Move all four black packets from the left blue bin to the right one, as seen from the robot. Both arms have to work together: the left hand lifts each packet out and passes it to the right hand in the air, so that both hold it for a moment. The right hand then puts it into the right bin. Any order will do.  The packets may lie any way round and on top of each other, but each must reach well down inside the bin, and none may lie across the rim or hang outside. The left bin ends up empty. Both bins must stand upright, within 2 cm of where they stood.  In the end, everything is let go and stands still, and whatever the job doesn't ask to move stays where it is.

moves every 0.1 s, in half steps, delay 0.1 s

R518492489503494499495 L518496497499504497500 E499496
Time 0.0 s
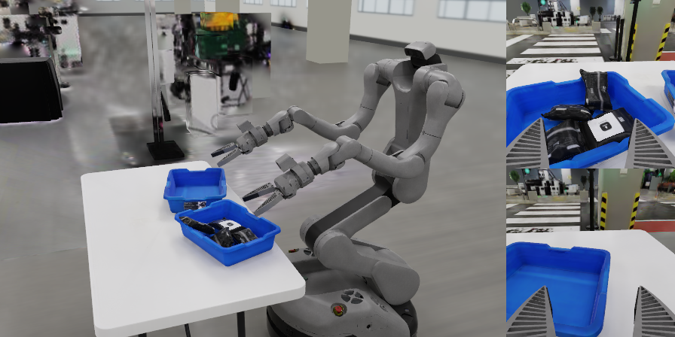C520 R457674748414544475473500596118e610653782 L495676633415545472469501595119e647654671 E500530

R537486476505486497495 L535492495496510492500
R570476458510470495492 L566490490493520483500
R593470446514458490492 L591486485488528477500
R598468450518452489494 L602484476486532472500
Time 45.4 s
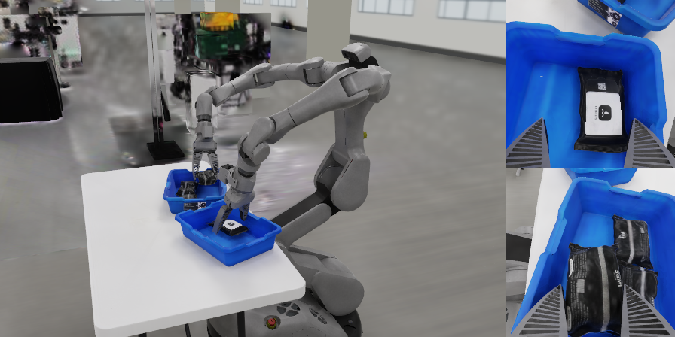C520 R449690729505583444404489476079e514606825 L479694630476592530571495571116e565561614 E500530

R499528497500500500514 L489530515502500501495e487528500
R499528497500500500511 L498538508501498498495
R498518499500500500506 L498522508500500500492
R500508500 L495504509502500501492
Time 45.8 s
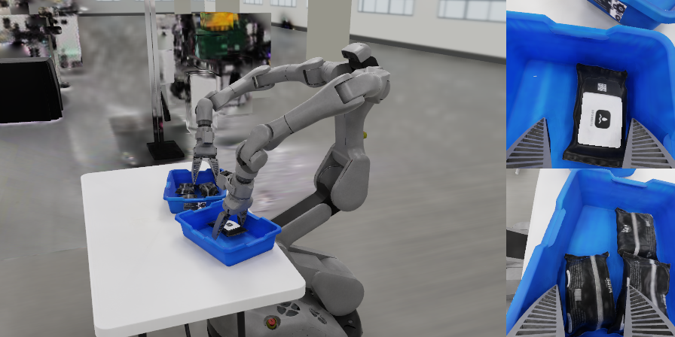C520 R449695729505583444404489476089e514608824 L477700632476592530570495571110e562565614 E500530

L496498505502500501492
L496496505502500501492
L496496505502500501492
L494496504502500501492
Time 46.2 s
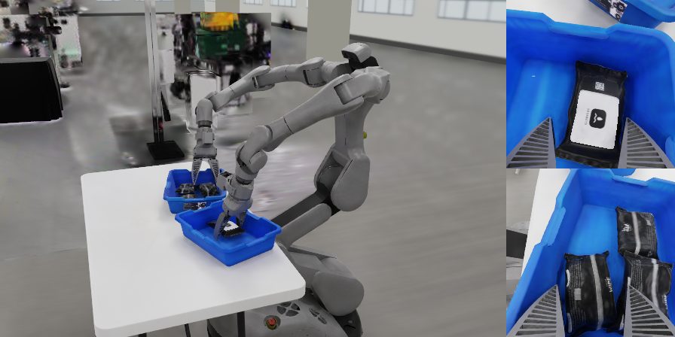C520 R449695729505583444404489476089e514608824 L477700632476592530570495571096e562565615 E500530

L496498505502500501492
L499500504500500500492
L499500502500500500492
L500500500500500500492
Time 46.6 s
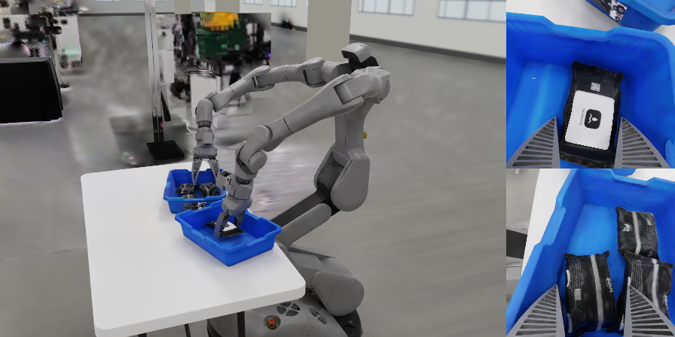C520 R449695729505583444404489476089e514608824 L476700632476592531570495571082e562565615 E500530

L500500500500500500492
L500500500500500500492
L500500500500500500492
L500500500500500500492
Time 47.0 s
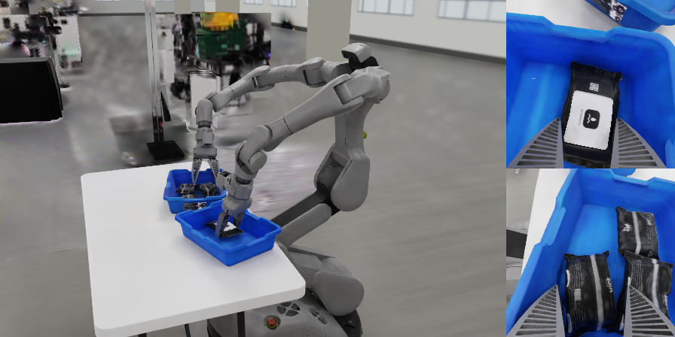C520 R449696729505583444404489476089e514608824 L476700632476592531570495571071e562565615 E500530

L500500500500500500495
R499478504 L500484500500500500495
R498456506 L501468498500502500506
R496410511 L504440495
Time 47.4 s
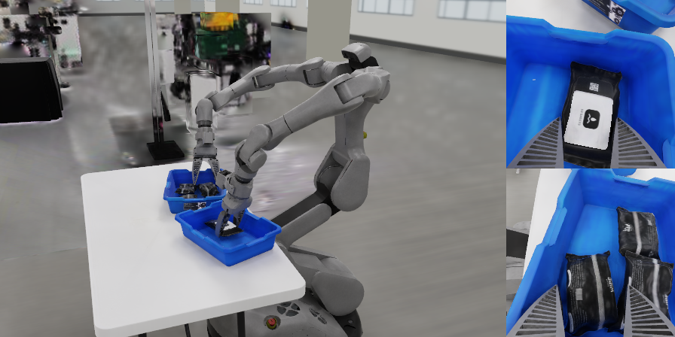C520 R450694730506583445404490475089e514607825 L476698633476592531571494570071e562564615 E500530

R494374513500500500500 L505422491
R503370478499498497516 L502402492501510504500
R515378442499496497516 L502392494502520507500
R533412399499494496509 L493406527505530510500e528478492
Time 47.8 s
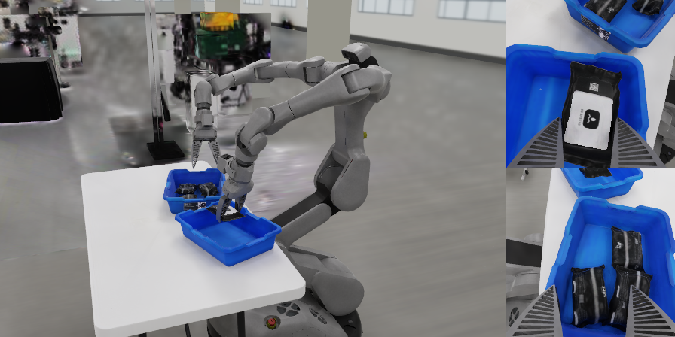C520 R450676730507583445403492475096e514601826 L478685633477592533573494568071e567557614 E500530

R541442374499494496500 L488424561507538511500e511492497
R548458364500494494500 L492466588510540509500
R548458364500492494500 L489492597508538509500
R546460366499492496500 L491500598506532508500
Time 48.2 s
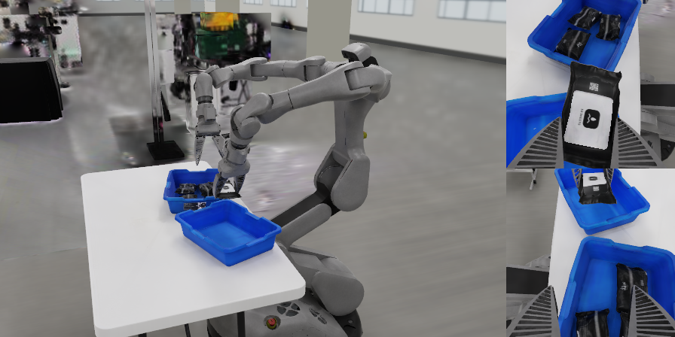C520 R459664705513583447404497472103e504597813 L475669646481587544589497545071e568555614 E500530

R545460367499494496500 L491500594504526506500
R538468397 L494502570501516503500
R527474423 L497504549
R515482461 L498502525e498506499
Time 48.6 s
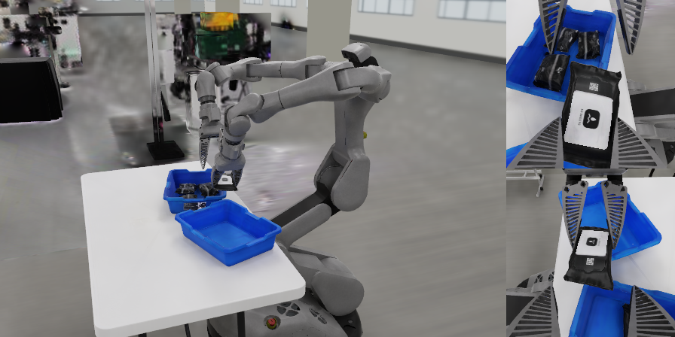C520 R466659685517583447405500469103e498595798 L473668662485586549595499531071e563555617 E500530

R507486485 L501502509e502506494
R501488496 L506508496
R501488496 L504506495
R501490496 L504504495
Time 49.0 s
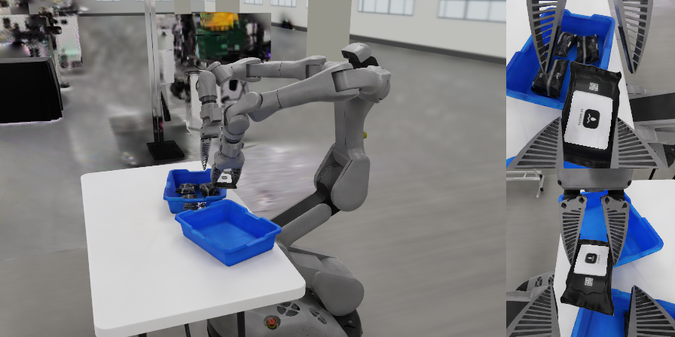C520 R468658680517583447405500469103e497595794 L473668665485585550595500530071e562556617 E500530

R501494498 L504504495
R501496498 L501502496
hold
hold
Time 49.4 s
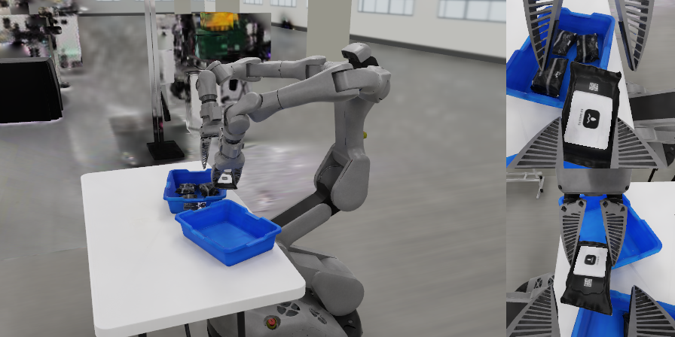C520 R468657680517583447405500469103e497595794 L473668665485586549595499530071e562556617 E500530

hold
R510514495499508502495
R518528489499518504495
R521550486499520502494
R517562480499520502500
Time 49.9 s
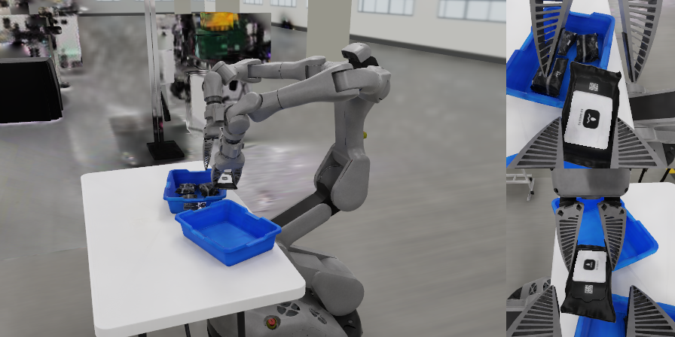C520 R469659677511583445403497476098e498597795 L473668665485586549595499530071e562556617 E500530

R514554483502512501492
R514542488503502499492
R507522492500500500492
R501512498500500500492
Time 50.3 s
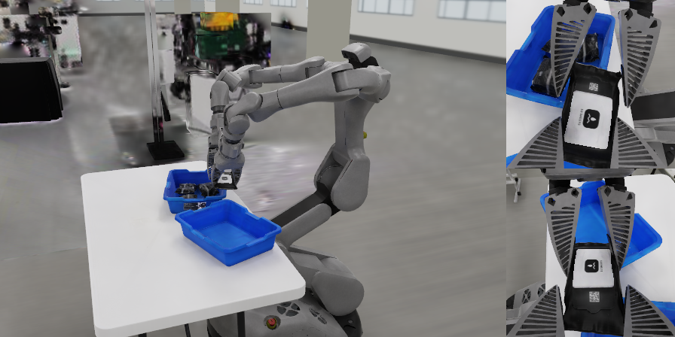C520 R471667674506583444402496483087e499603794 L473668665485586549595499530071e562556617 E500530

R502508501500500500492
R502506501500500500492
R502506501500500500492
R502504501501500498492
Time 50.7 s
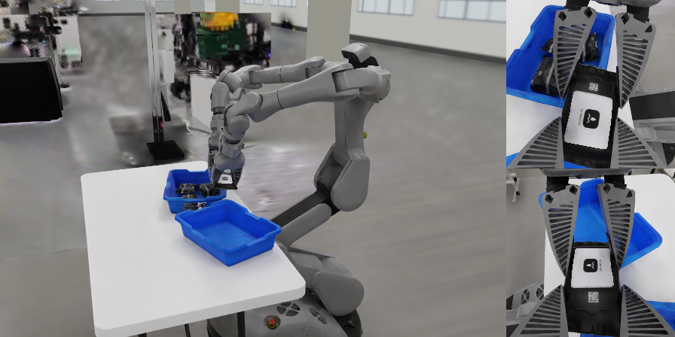C520 R471667673506583444401495483076e499603794 L473668665485586549595499530071e562556617 E500530

R502504501500500500492
R500504500500500500495
R502502501500500500495
R502502501500500500506
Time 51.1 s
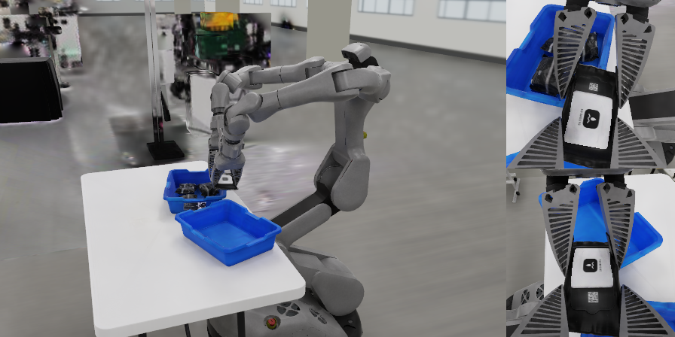C520 R471668673506582444401495483075e499603794 L474669665485586549595499530071e562556617 E500530

R499502502
L500498500500498500522
L500498500500498500522
L502498501500500500512
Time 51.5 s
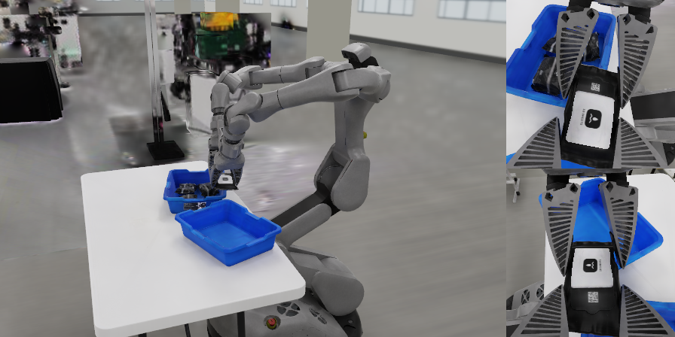C520 R471668673506582444401496483075e499604795 L473669664485586549595500531085e563556617 E500530

L504498501
R482500522 L507482492
R467500544 L509468480
R436498580 L519460447
